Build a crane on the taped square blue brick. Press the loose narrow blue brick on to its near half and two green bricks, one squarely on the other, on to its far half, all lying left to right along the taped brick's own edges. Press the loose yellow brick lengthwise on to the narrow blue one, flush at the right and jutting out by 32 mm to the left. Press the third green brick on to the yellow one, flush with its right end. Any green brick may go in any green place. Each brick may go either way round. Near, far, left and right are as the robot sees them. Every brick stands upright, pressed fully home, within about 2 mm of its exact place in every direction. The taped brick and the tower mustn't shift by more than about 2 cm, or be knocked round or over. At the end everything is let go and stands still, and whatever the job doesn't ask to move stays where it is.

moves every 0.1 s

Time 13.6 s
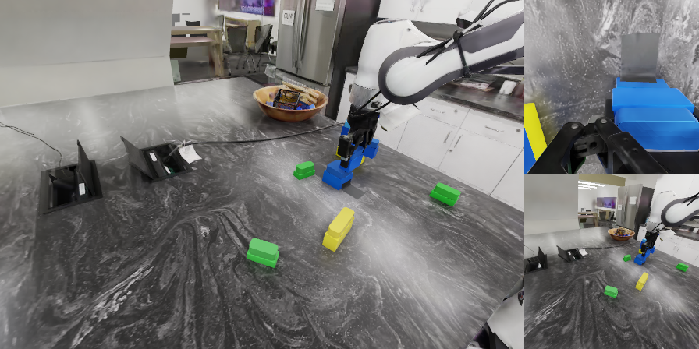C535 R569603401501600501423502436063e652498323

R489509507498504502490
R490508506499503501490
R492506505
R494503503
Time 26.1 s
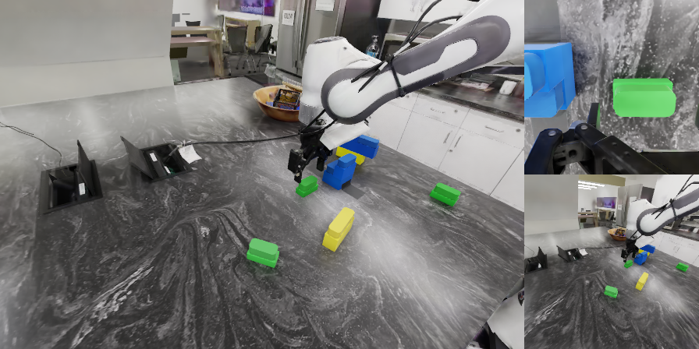C535 R539612393505600500421504438087e631504332

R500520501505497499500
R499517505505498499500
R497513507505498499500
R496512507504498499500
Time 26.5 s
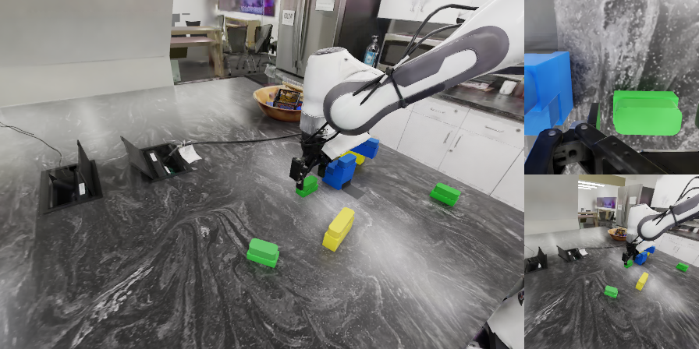C535 R540616392505600501422505437087e631504332

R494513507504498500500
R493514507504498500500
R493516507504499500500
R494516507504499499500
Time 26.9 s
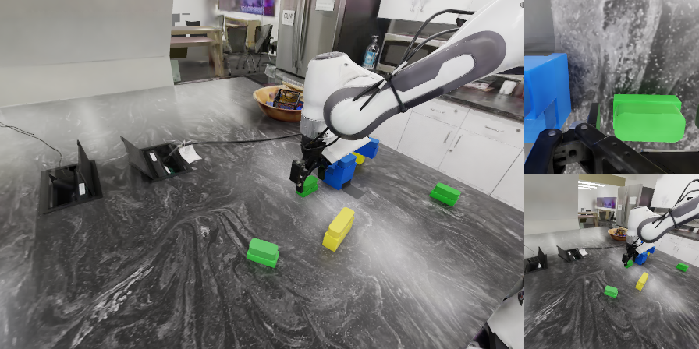C535 R540619392505600501422504437087e630505332

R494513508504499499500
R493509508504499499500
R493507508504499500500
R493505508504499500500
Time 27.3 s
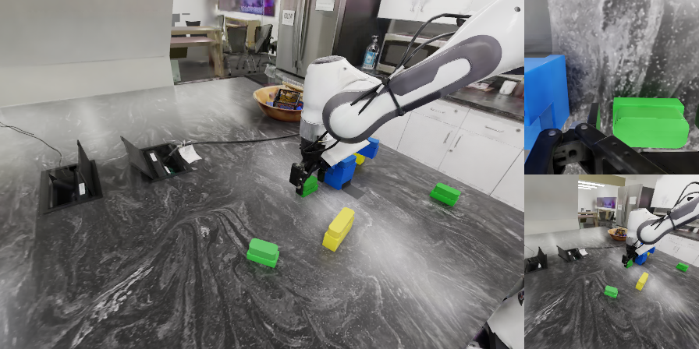C535 R540620392505600501422505437087e630505332

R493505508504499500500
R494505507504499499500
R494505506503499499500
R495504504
